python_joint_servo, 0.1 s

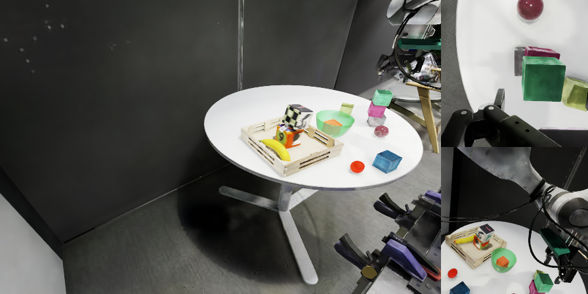R joints -35 49 -20 -66 16 112 1, 517 -559 208, 0 1 -100, 83 56 1, 88. Camera 215 545 525, 67 -47 -57, -59 -81 -4
arm.servo_j([-0.612, 0.860, -0.344, -1.148, 0.276, 1.960, 0.016])
arm.gripper.move(0.088)

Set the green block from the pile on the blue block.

arm.servo_j([-0.619, 0.894, -0.346, -1.098, 0.276, 1.951, 0.032])
